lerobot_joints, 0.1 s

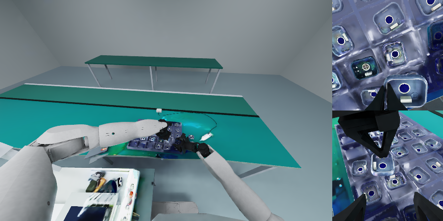R joints 2 -27 26 104 -11 -21 30, 502 -17 102, 48 77 -41, 85 -53 -1, 57. L joints 69 40 -98 -98 122 46 -49, 541 70 95, 15 -9 -99, -49 -87 0, 3. Torso joints -239. Base. Camera 158 59 777, 72 0 -70, 0 -100 0
{"right_j1.pos": 2.0, "right_j2.pos": -27.2, "right_j3.pos": 26.4, "right_j4.pos": 104.1, "right_j5.pos": -11.2, "right_j6.pos": -21.0, "right_j7.pos": 30.4, "right_grip.pos": 63, "left_j1.pos": 68.6, "left_j2.pos": 39.6, "left_j3.pos": -98.5, "left_j4.pos": -98.1, "left_j5.pos": 121.7, "left_j6.pos": 45.9, "left_j7.pos": -49.3, "left_grip.pos": 4, "t1.pos": -239.0, "forward.pos": 0.0, "left.pos": 0.0, "turn_left.pos": 0.0}

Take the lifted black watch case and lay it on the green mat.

{"right_j1.pos": 1.8, "right_j2.pos": -26.5, "right_j3.pos": 26.4, "right_j4.pos": 103.7, "right_j5.pos": -10.6, "right_j6.pos": -20.8, "right_j7.pos": 31.2, "right_grip.pos": 64, "left_j1.pos": 68.6, "left_j2.pos": 39.0, "left_j3.pos": -98.5, "left_j4.pos": -98.1, "left_j5.pos": 122.2, "left_j6.pos": 45.7, "left_j7.pos": -49.9, "left_grip.pos": 0, "t1.pos": -239.0, "forward.pos": 0.0, "left.pos": 0.0, "turn_left.pos": 0.0}
